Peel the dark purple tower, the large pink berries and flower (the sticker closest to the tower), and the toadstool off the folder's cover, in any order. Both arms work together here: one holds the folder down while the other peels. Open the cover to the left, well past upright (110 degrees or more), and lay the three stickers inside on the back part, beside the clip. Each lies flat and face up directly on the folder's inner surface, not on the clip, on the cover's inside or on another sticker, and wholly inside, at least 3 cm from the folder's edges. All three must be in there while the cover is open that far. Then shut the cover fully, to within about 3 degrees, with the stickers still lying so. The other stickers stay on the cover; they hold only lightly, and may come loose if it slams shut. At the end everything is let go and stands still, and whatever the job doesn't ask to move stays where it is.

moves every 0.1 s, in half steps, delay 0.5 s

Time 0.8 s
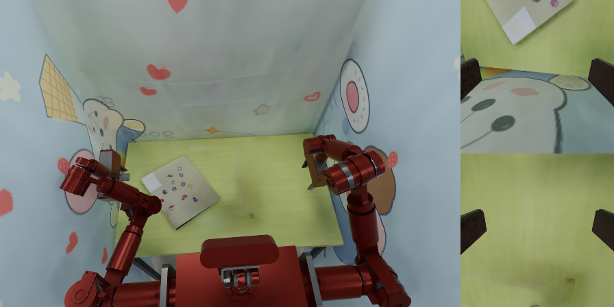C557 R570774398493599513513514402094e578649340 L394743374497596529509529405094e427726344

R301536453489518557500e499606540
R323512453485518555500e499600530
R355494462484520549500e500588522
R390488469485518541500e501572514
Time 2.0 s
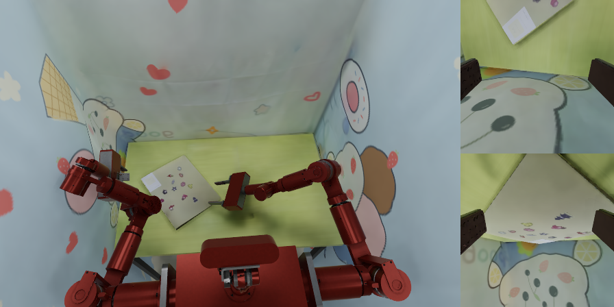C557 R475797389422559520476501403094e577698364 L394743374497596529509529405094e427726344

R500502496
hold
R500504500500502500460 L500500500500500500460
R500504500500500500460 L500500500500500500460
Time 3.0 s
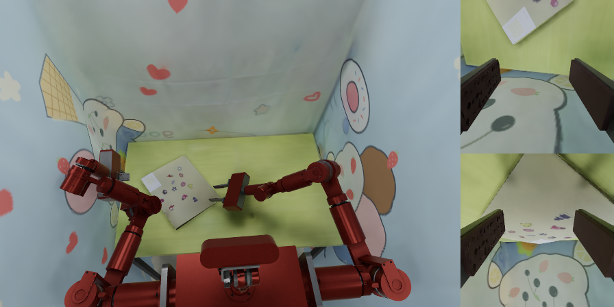C557 R475797389422559520476501403054e576698364 L394743374497596529509529405056e427726344

R498506500
R500506500
R500504500
R500504500
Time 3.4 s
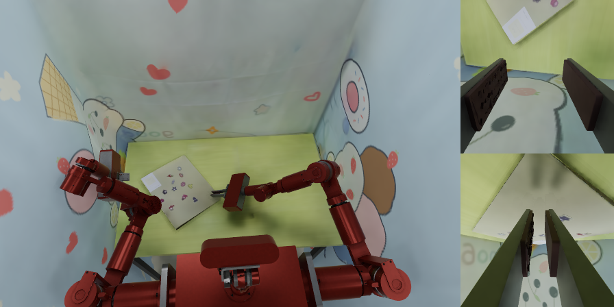C557 R475798389422559520476500403008e576699364 L394743374497596528509529405047e427726344

R500504500
R500506500
R500506500
R500506498
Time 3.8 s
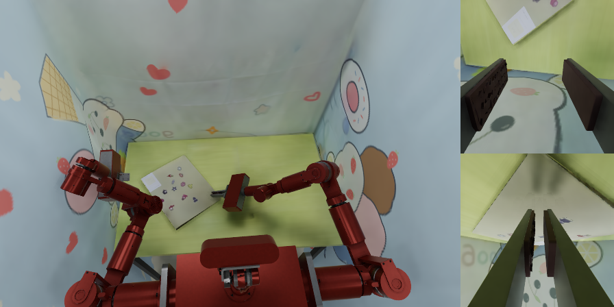C557 R474799389422559520476500403007e576700364 L394743374497596529509529405047e428726344

R498504498
R498504500
R500504500
R500506500
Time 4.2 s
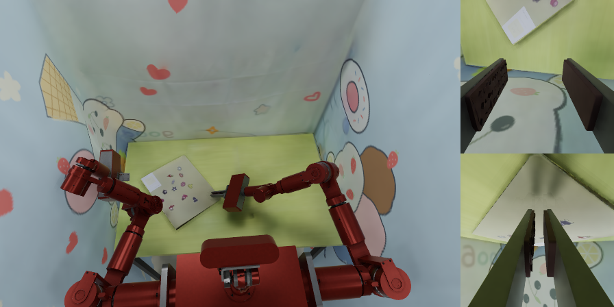C557 R474800389422559520476500403007e576701364 L394743374497596529509529405047e429726344

R500506500
R500506498
R500504500
R500504500
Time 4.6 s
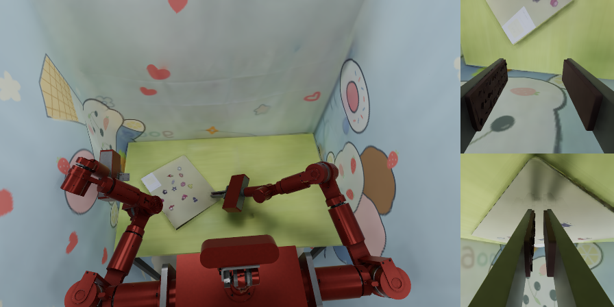C557 R474801389422559520476500403007e576702364 L394743374497596529509529405047e429726344

R500504500
R500506500
R498506500
R500504498
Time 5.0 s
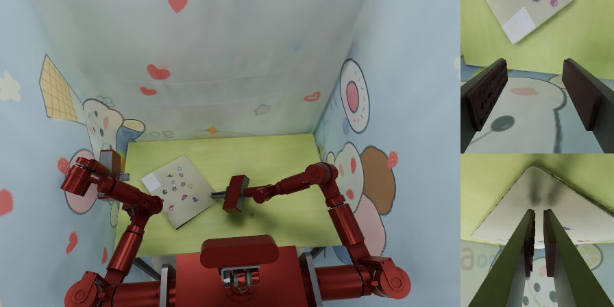C557 R474802389422559520476500403007e576703364 L394743374497596529509529405047e429726344

R500504498
R500504500
R500504500
R500504500
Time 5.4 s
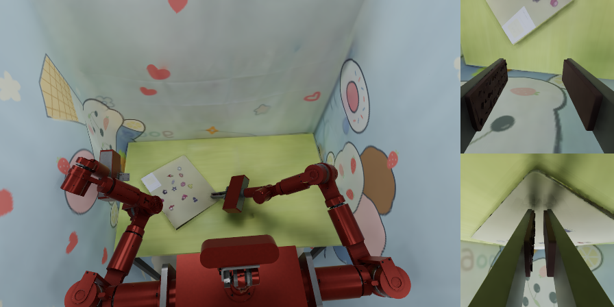C557 R474803389422559520476500403007e575704364 L394743374497596529509529405047e429726344

R500504500
R500506498
R500506498
R500500500
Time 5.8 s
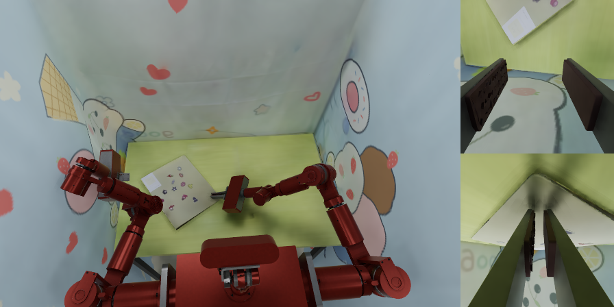C557 R474804390422559520476501403007e574704363 L394743374497596529509529405047e429726344

hold
hold
hold
hold
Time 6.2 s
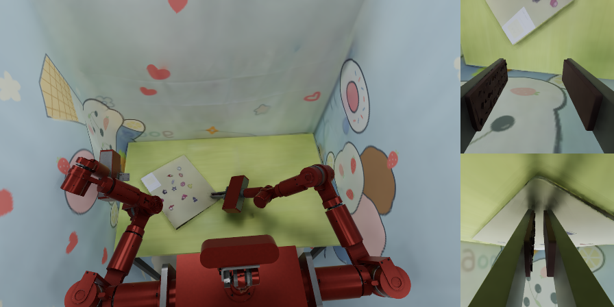C557 R474804390421558521475501403007e573704363 L394743374497596529509529405047e429726344

L502504504500506504500e500506498
L505518512497522512500e501522494
L512536521492542519500e499542488
L522556528488560525500e498558482
L536576531484576527500e496572472
L552598526480588526500e497580464
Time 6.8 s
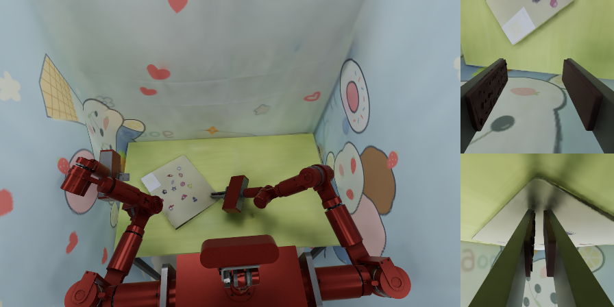C557 R474804390421558521475501403007e572704363 L394743374497596529508529405047e429728343

L567612514476592522500e498584456
L580626499475594516500e498582450
L584628483473588506500e498574448
L583626467472582502500e498566448
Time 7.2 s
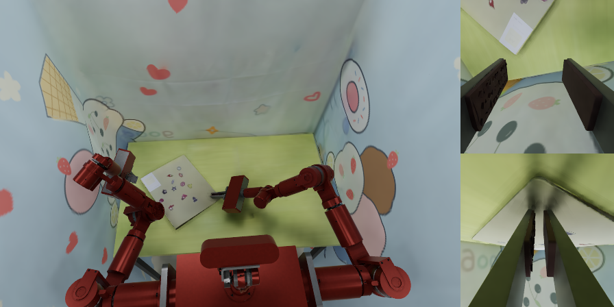C557 R474804390421558521475501403007e572704363 L398751379492597525469521407047e429735340

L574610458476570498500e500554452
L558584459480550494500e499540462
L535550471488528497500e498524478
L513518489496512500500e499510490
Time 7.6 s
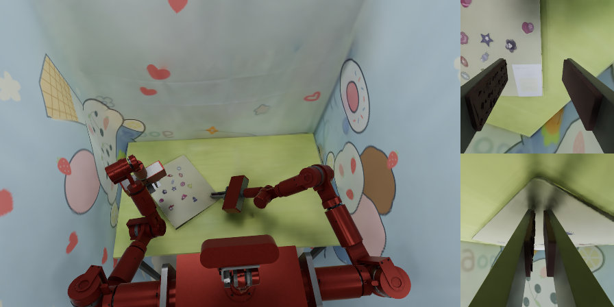C557 R474804390421558521475501403007e572704363 L415779381492599512411498455047e428753330

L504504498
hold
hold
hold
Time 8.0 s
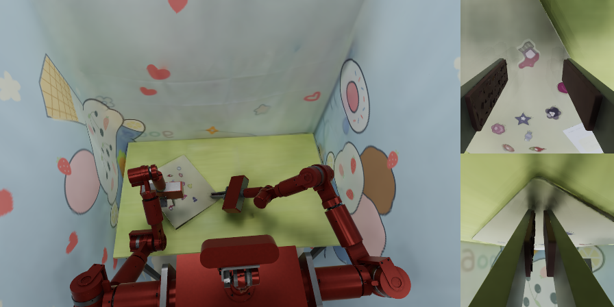C557 R474804390421558521475501403007e572704363 L427796374496600501400496491047e428762323

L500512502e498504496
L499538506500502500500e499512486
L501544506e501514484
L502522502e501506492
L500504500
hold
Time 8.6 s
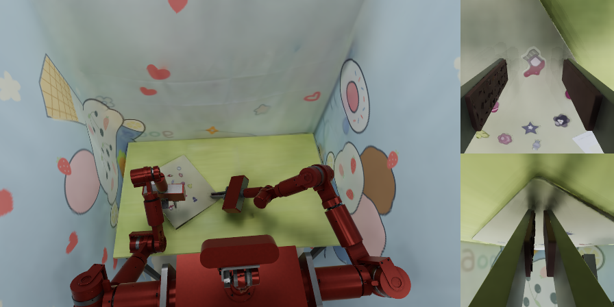C557 R474804390421558521475501403007e572704363 L427798373496600501400496495047e428763322

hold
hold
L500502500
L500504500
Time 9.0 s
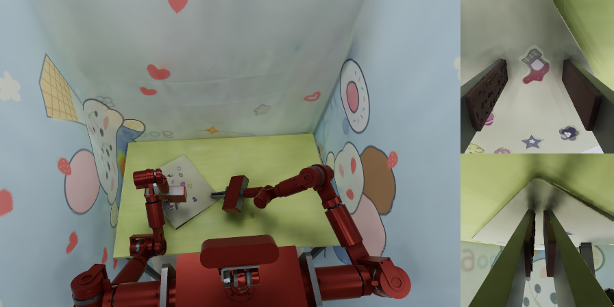C557 R474804390421558521475501403007e572704363 L428803374496600501400496496047e428765320

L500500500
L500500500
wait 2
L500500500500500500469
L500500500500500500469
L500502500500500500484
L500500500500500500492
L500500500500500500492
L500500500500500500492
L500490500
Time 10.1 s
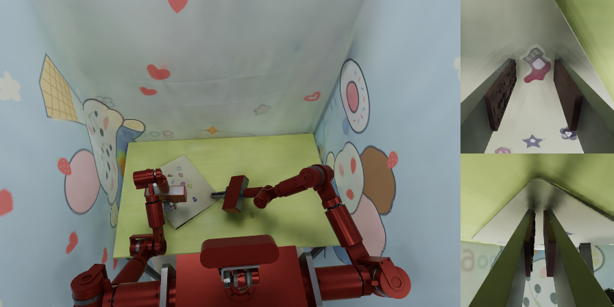C557 R474804390421558521475501403006e572704363 L428803374496600501400496496024e428765320

L500478500
L500474500
L500474500e481492516
L500484500e481496510
L498494502
hold
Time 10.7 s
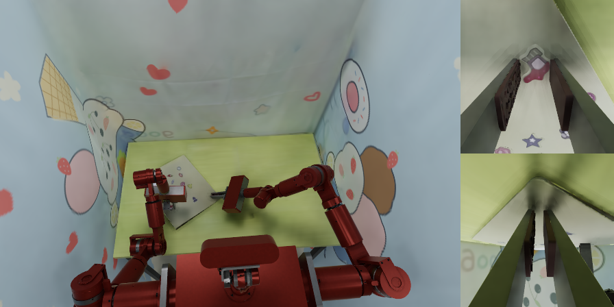C557 R474804390421558521475501403006e572704363 L428803374496600500400496496024e428765320

hold
L509502493500498500490e502502496
L535504471498490500490e513510485
L565508445496480498490e524516474
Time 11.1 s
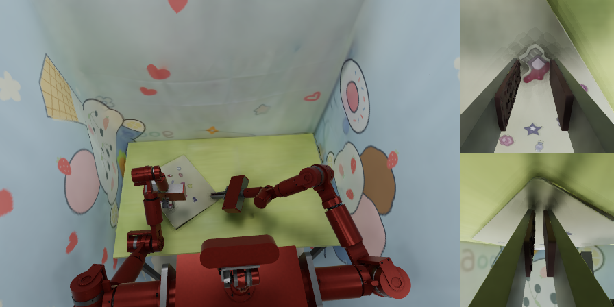C557 R474804390421558521475501403006e572704363 L428799374496600500400496496024e426764322

L582508429494476498490e531520466
L581506421492476499490e531518464
L568504429494480499490e527516468
L544502454496490498490e518510477
L518502481e507504491
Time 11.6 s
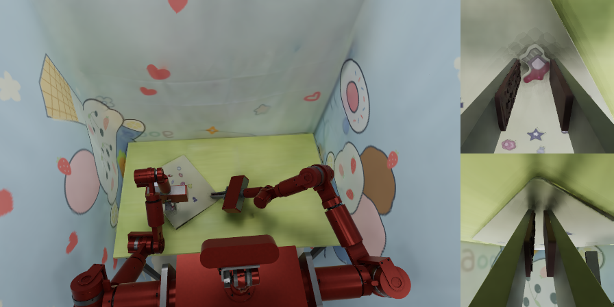C557 R474804390421558521475501403006e572704363 L434799368497600499401497487024e428765320

L504500496
hold
hold
hold
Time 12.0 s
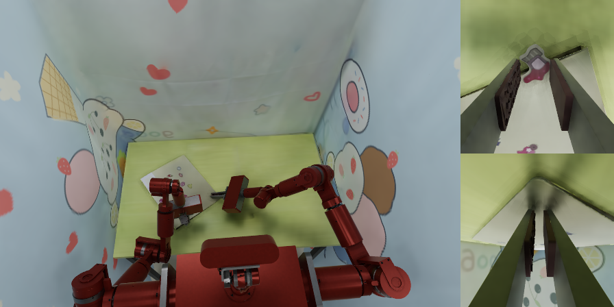C557 R474804390421558521475501403006e572704363 L448800355498600495404496473024e433768314

L500506496502494500490e499506492
L499518486504478500490e494518477
L498528472506464501490e489530461
L499532466508460501490e486534451
L499530466506464499490e486530453
L500520476504476498490e491520467
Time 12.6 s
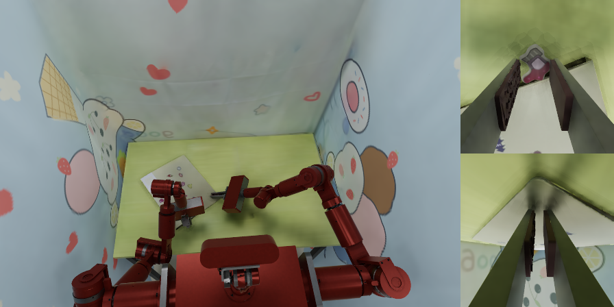C557 R474804390421558521475501403006e572704363 L449801354498600495404497471024e433770311

L501508490502492500490e497508488
hold
hold
hold
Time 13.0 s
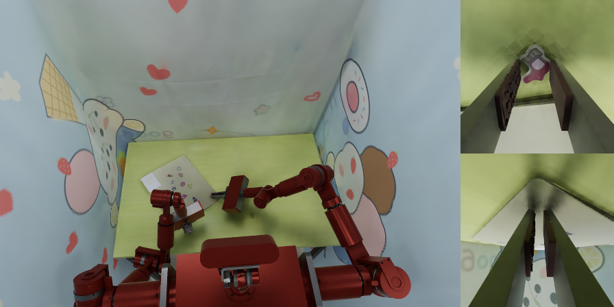C557 R474804390421558521475501403006e572704363 L449806348499600499414499449024e432774306

hold
L500500500500500500514
L500498500500500500513
L500500500500500500505
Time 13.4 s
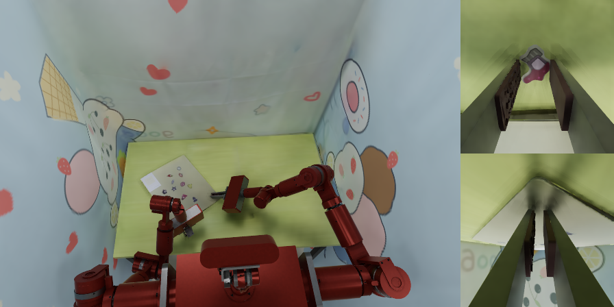C557 R474804390421558521475501403006e572704363 L449808346500600500418500442024e431776302

hold
hold
hold
L500480500500500500509
L500460500500500500509
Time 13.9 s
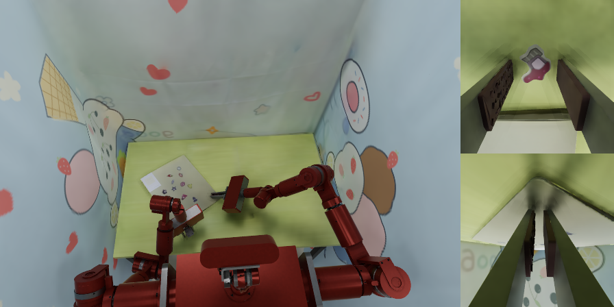C557 R474804390421558521475501403006e572704363 L449808346500600500418500442037e431776302

L500472502
L500492502
hold
hold
L497498508500496500500e501496506
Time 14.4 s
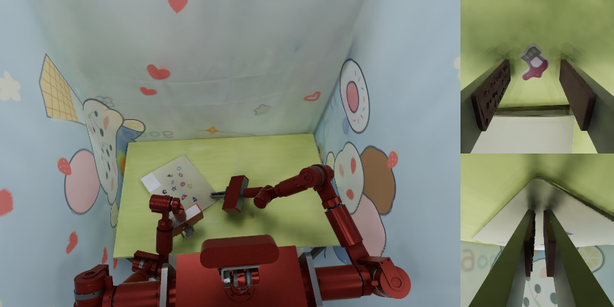C557 R474804390421558521475501403006e572704363 L449804346499600500418500443046e431776303

L491496533500484500500e504488518
L484494567500472500500e509476533
L478492589502464500500e514464545
L473488600502458502500e518456554
L472488600500456502500e519446558
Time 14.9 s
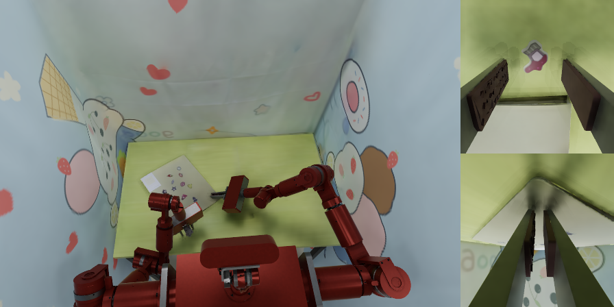C557 R474804390421558521475501403006e572704363 L449803347499600500419500442046e431774307

L476488594500460504500e519442556
L483488585498466504500e518440552
L490488569498474504500e516442544
L495492554500482504500e513452533
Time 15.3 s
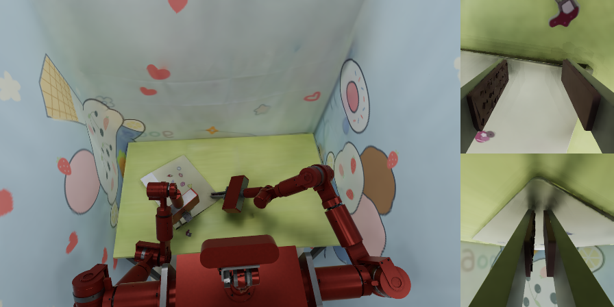C557 R474804390421558521475501403006e572704363 L444801364499600501436500423046e434767314

L501492538500488504500e512462523
L500494522500492502500e507476515
L499496508e501492506
hold
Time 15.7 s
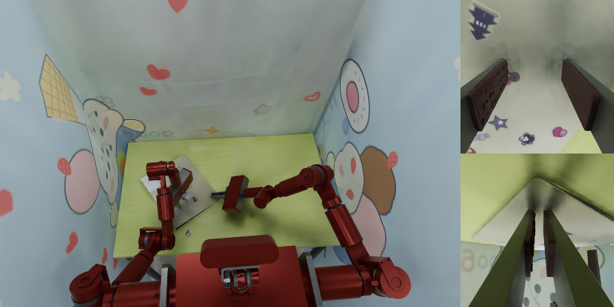C557 R474804390421558521475501403006e572704363 L440799382496600498459497409046e437756325

hold
hold
hold
L502512500e500504498
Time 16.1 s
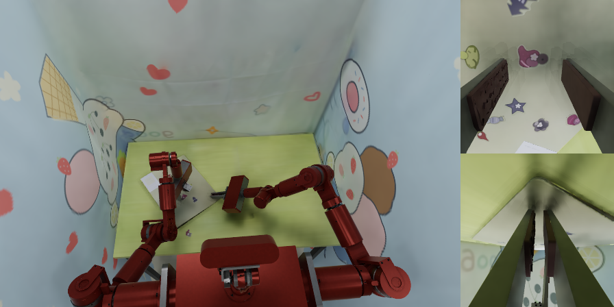C557 R474804390421558521475501403006e572704363 L440798387495600498465496406046e439750329

L504534500e501512490
L504538498e501512490
L502518498e501506494
hold
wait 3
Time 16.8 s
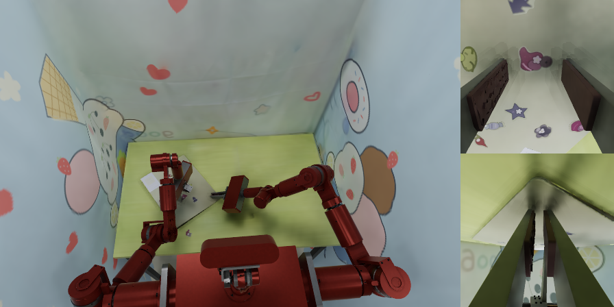C557 R474804390421558521475501403006e572704363 L440802388494600499465497406046e439751328

L500502500
L500504500
L500506500
L498504500e473510506
L500504500e469512507
L496506500
L498504500
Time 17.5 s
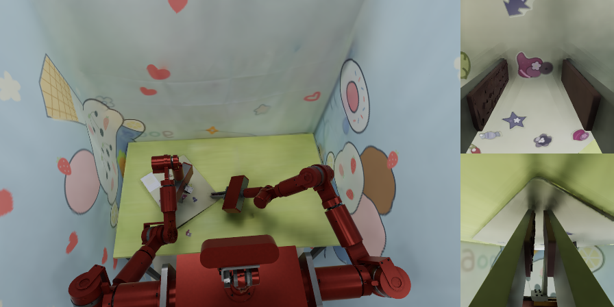C557 R474804390421558521475501403006e572704363 L440804387494600499465497406046e438752327

L500500500
hold
hold
hold
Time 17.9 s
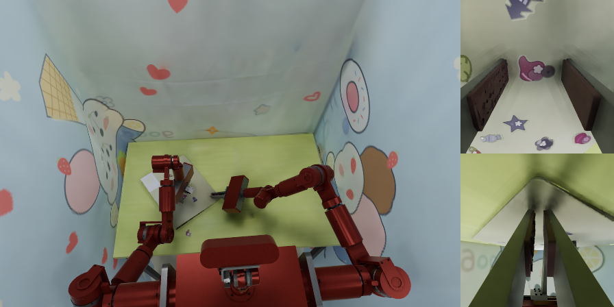C557 R474804390421558521475501403006e572704363 L441804387495600499465497406046e436753328

L500502500500500500477
L500502500500500500477
L500500500500500500490
L500500500500500500492
L500502500500500500492
L500502500500500500492
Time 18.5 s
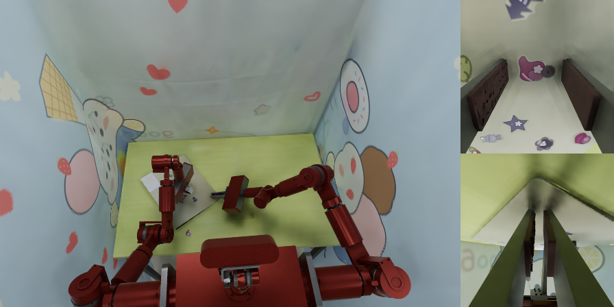C557 R474804390421558521475501403006e572704363 L441804387495600498465497406034e436753328

L500490500
L500478500
L500474500
L500474502e481494514
L500486500e479500510
L498496500
hold
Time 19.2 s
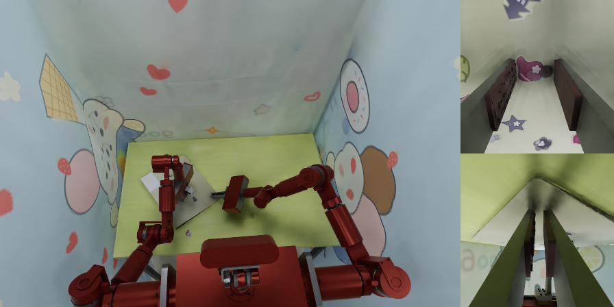C557 R474804390421558521475501403006e572704363 L441803387495600498465496406032e435753328

hold
hold
L511500491500506500490e502506496
L541498469500520498490e507518485
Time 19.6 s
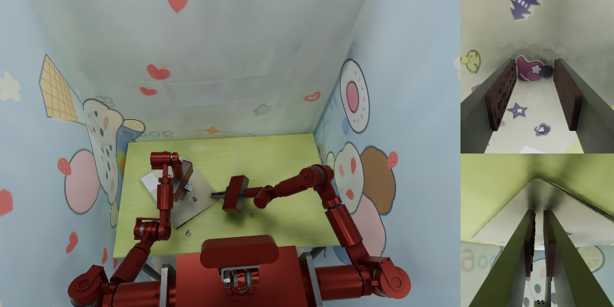C557 R474804390421558521475501403006e572704363 L441799387495600498465497407032e433752330

L573500440498534496490e514528471
L589502417496544496490e519534463
L579502416496544498490e515530465
L553502438498532498490e510520477
L520500476498512498490e505508490
L504500494
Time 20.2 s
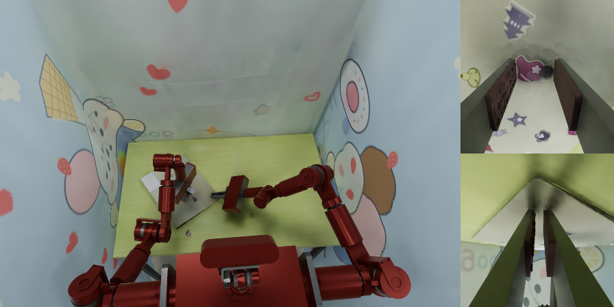C557 R474804390421558521475501403006e572704363 L448799381496600499453497412032e434755327

hold
hold
hold
L499510488502510500490e491514489
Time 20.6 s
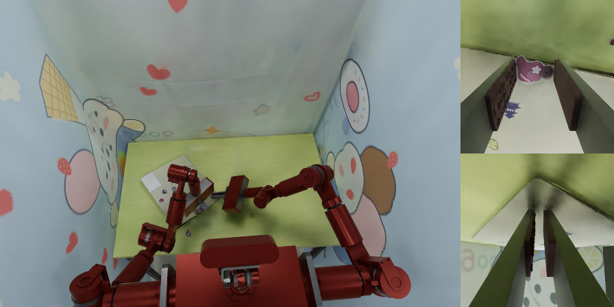C557 R474804390421558521475501403006e572704363 L460799368497600498434496425032e437760322

L496534455504534496490e467548465
L494552423502552494490e448568445
L496544427500544496490e458554450
L497520462500520498490e480524474
L499506490
hold
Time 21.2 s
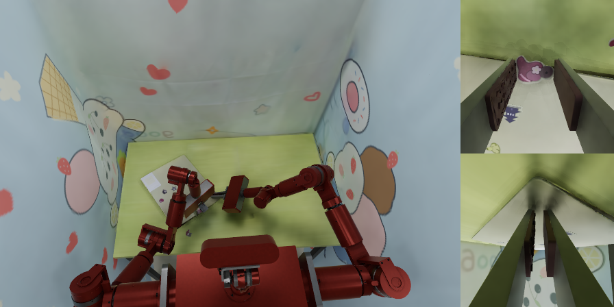C557 R474804390421558521475501403006e572704363 L460802364498600500425499434032e434764319

hold
hold
L500500500500500500514
L500500500500500500513
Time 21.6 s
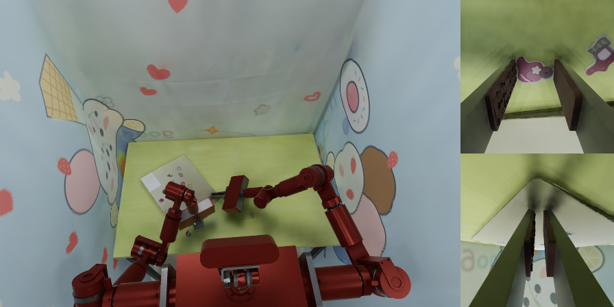C557 R474804390421558521475501403006e572704363 L460808355500600500413500450032e429771312

L500500500500500500505
hold
hold
hold
L500480500
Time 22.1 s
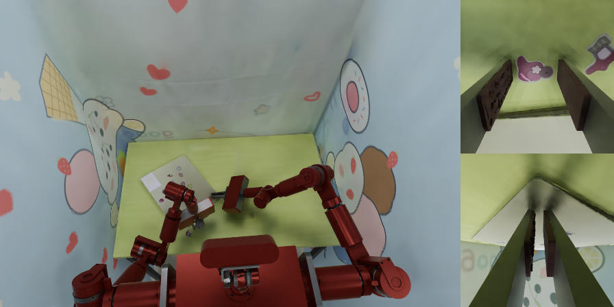C557 R474804390421558521475501403006e572704363 L460808355500600500414500450041e429771312

L500460500
L500472502
L500492502
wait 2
L499498512e503494506
